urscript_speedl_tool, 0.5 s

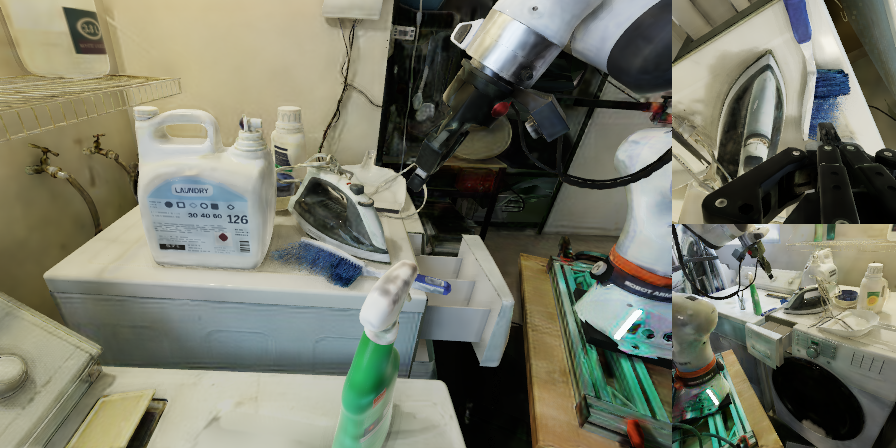R 128 167 455, -37 91 19, -54 -4 -84, 0. Camera 485, 2 47 88, 100 -4 0

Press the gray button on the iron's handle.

speedl(in_tool([-0.108, -0.056, 0.034, 0.02, 0.35, 0.05]), a=5)
rq_move(255)
